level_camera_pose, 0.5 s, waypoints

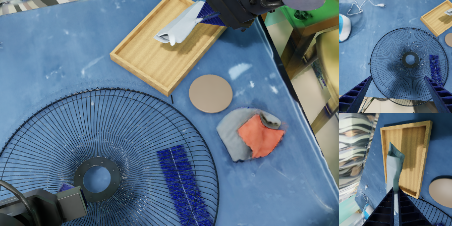R 71 682 563, -49 79 36, 65 61 -45, 9. L -191 519 126, -16 80 58, 95 -3 31, 103. Camera 838, 0 90 44, 100 0 0
R518670391451579536565561455009 L452630281484580558595497531103

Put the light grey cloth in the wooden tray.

R508678402445573540559568457000
